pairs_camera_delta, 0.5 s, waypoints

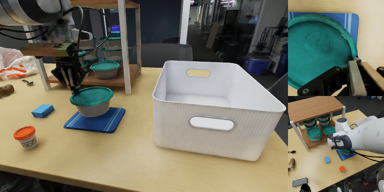R -248 -16 554, 2 89 45, -99 -6 16, 6. Camera 338, -2 -89 -46

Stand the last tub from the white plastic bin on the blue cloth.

position x=+1 y=+8 z=+8 rotation rx=+0.1 ry=+0.0 rz=+0.0 grip=-5
